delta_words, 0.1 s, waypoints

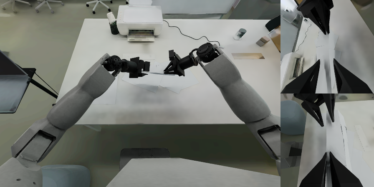R 150 521 397, -71 70 5, 8 1 100, 9. L 36 516 402, 74 61 29, -7 50 -86, 39. Base. Head 0 63. Camera 786, 1 89 45, 100 -1 0

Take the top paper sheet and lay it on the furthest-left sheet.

R right 0 tipaway 0 close 9 L right 3 down 10 away 1 ccw 1 open 1 B500500500
